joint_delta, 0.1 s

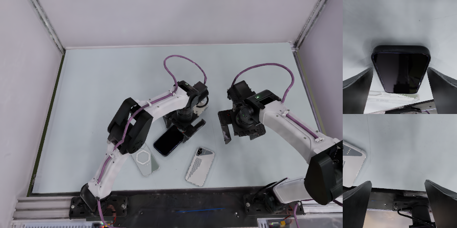R joints 25 82 62 -60 3 17, 217 -198 113, 18 3 -98, 16 -99 0, 88. L joints -46 134 106 -65 0 1, 286 22 17, -1 2 -100, -71 -70 -1, 88. Camera -158 31 972, 48 1 -87, -1 -100 -2

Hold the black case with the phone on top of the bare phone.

R500500500499500500501 L499502500503500494501
